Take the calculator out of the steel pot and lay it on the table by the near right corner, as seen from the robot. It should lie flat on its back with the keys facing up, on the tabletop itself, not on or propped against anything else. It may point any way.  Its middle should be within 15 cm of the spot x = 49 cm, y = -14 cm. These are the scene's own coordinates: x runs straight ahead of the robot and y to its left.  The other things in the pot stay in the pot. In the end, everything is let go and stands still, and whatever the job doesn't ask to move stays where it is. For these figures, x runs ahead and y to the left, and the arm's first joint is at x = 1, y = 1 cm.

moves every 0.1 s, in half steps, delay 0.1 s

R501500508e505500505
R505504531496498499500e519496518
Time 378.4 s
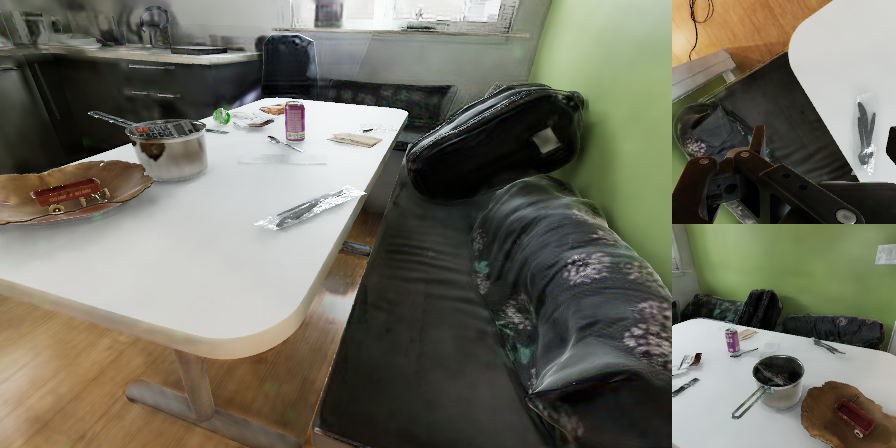C530 R465469339522597489439523576088e355399274

R506510566492496499500e540494538
R510516614488494498500e566494565
R510528658483494495500e590496596
R505542698479492494500e609504625
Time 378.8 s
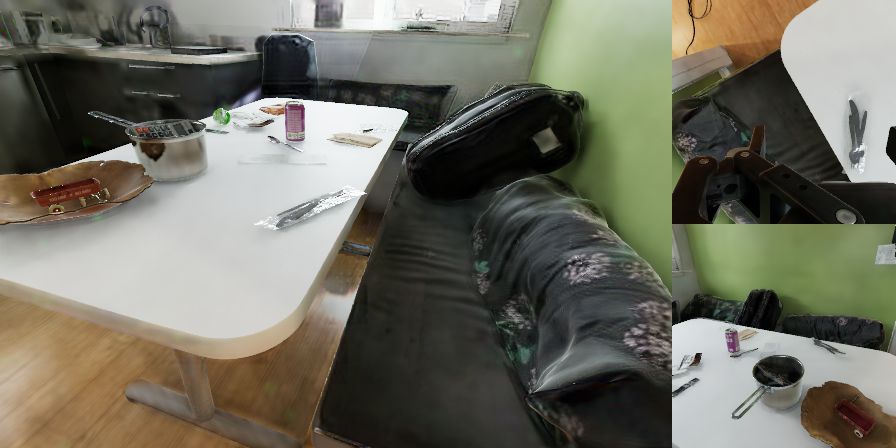C530 R464471348522597488436524573088e359399279

R491562732477490494500e619518654
R468584756477488494500e619536676
R478564687482494497500e589534638
R459580694484494497500e581552647
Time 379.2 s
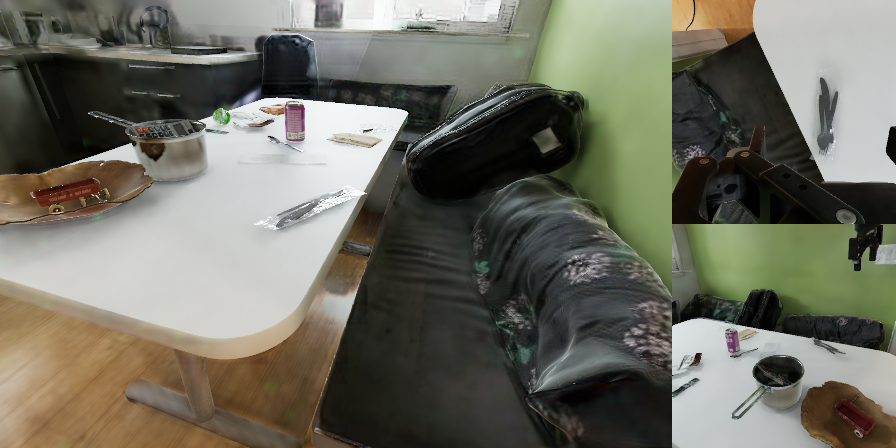C530 R459481381527595482432532566088e372401296

R433594703487494496500e569570657
R391620730487490496500e557594677
R411594677489494496500e542580640
R391612673491494496500e531598646
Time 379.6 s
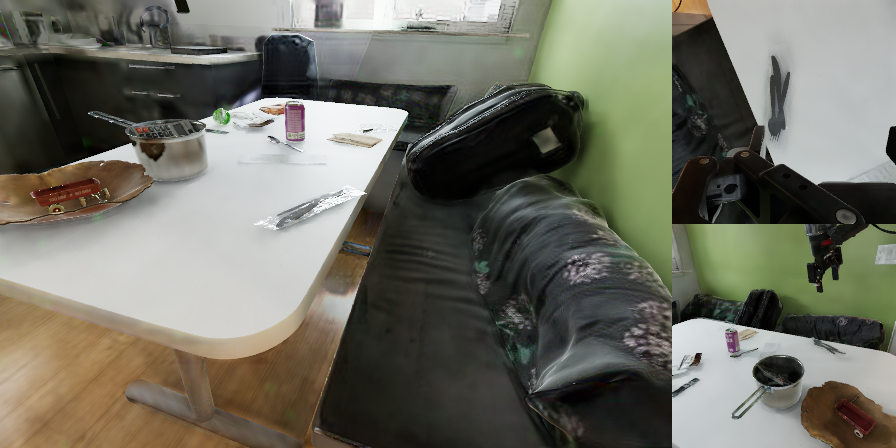C530 R445496411528594479428535559088e381409317

R381624663492496497500e519612644
R353640662492498499500e504628647
R335652651492498499500e490640643
R338648629494500499500e481642629
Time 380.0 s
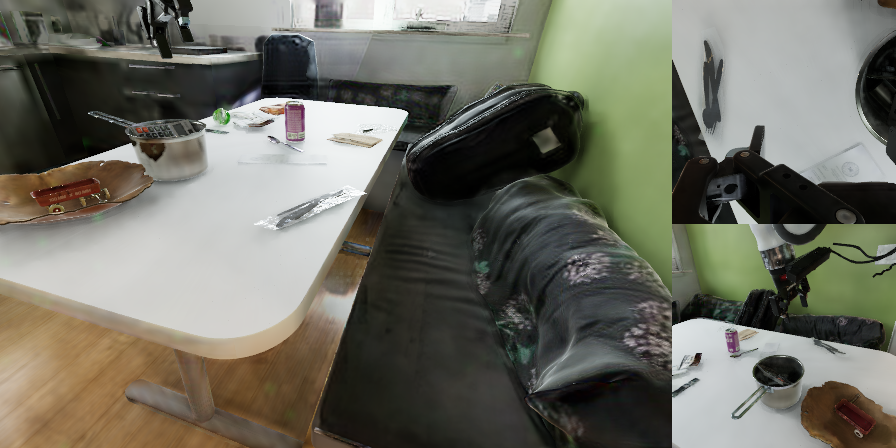C530 R423516435529593478425537555088e382422336

R364630599e477630606
R402598572496504499500e480610578
R445560545496506499500e486580552
R481524527498506498500e494552531
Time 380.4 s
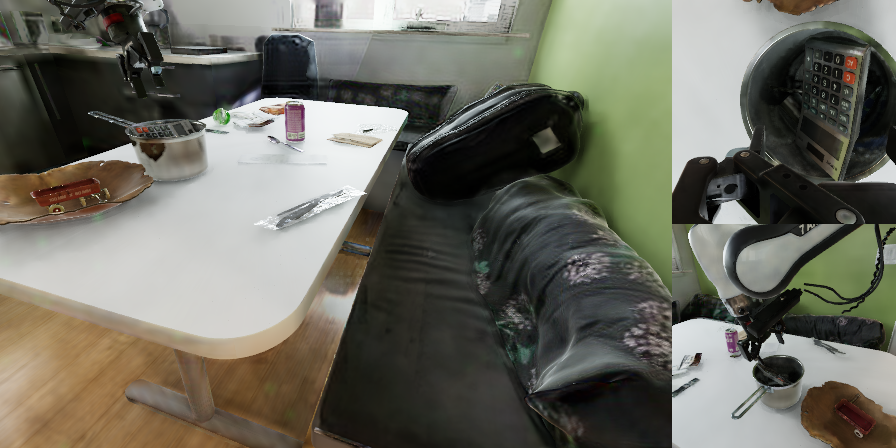C530 R399537449528593476423537553088e379438350

R503502515498506498500
R511490508
R510488502
R506492499
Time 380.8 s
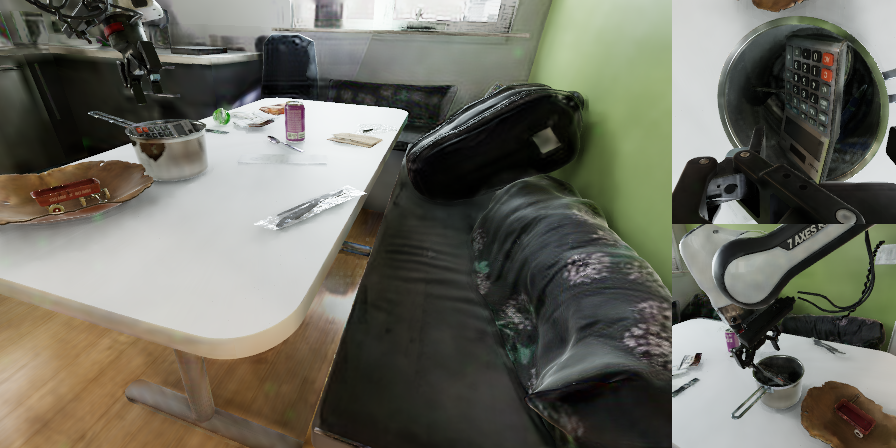C530 R397539452528593476424537554088e378443353

R506496499
R504498499
R504500501
hold
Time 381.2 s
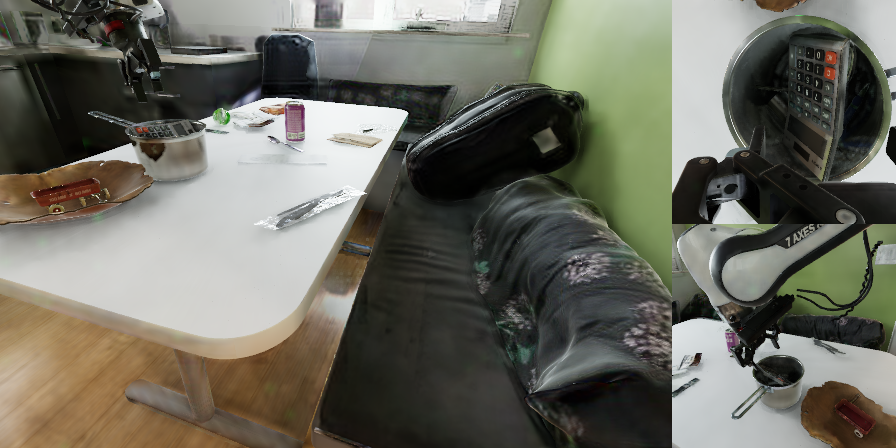C530 R398539452528593475425538554088e378444353

hold
hold
hold
hold
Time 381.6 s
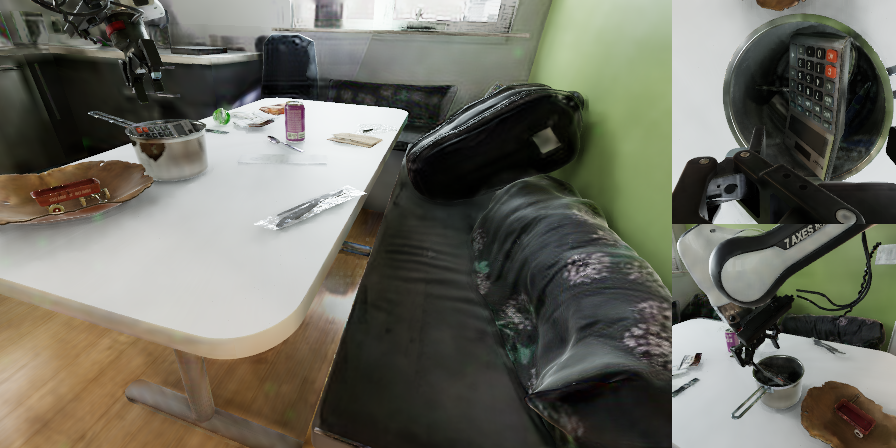C530 R398539452528592475425538554088e379444354

R509518494
R520540489498498500500
R527556485
R525562484
R522556490
R513538494504496501500
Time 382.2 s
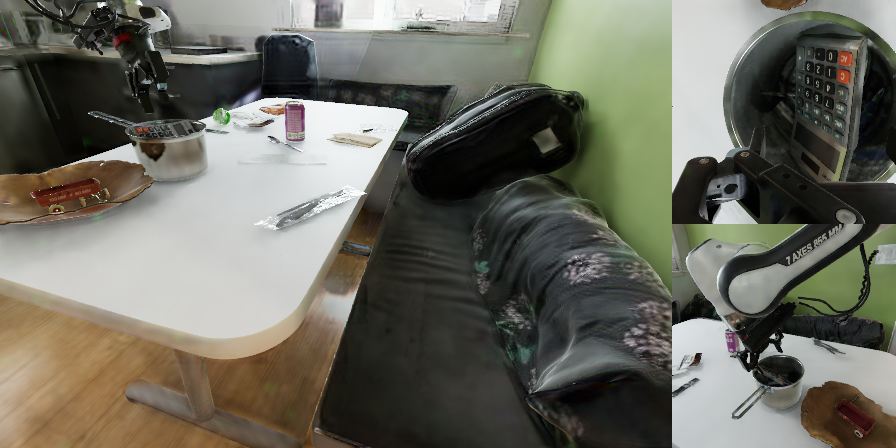C530 R401545450528592472426539554088e380446354

R509530496504496499500
R507524497504496499500
R507524497504496499500
R509524497504496499500
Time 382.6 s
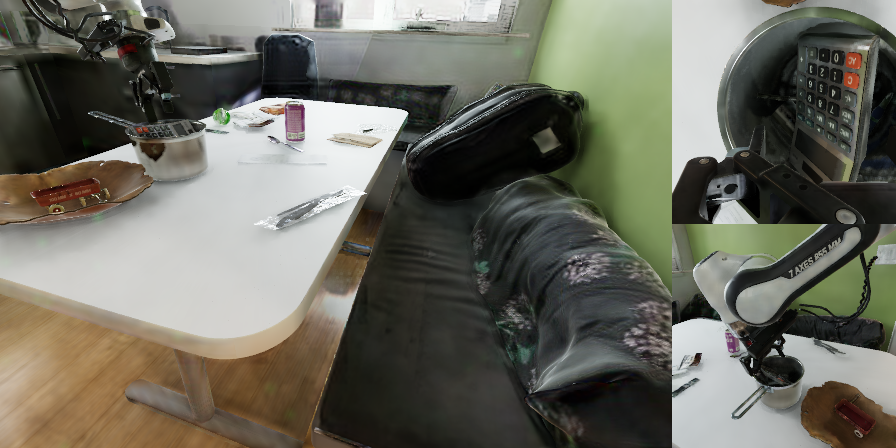C530 R402550449528592472425540553088e381448355

R511526496
R511526496
R511526496
R509518497
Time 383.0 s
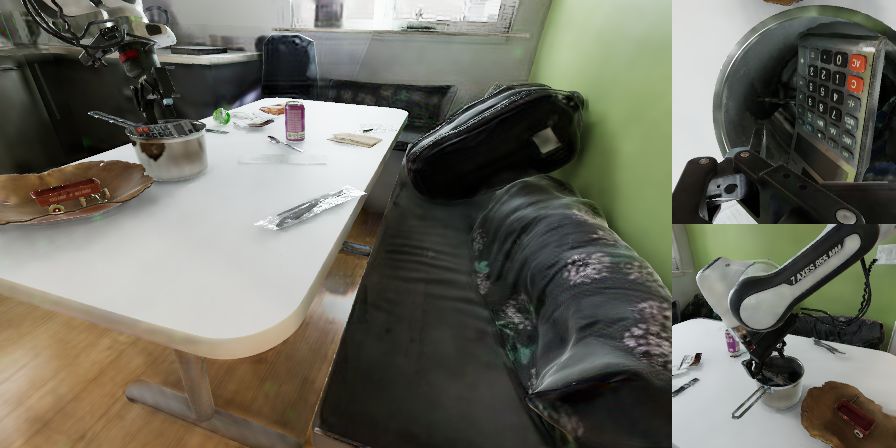C530 R403553448529592472425540553088e382448355

R508512499
R506508501506498499460
R506506501506498499460
R504506499506498499460
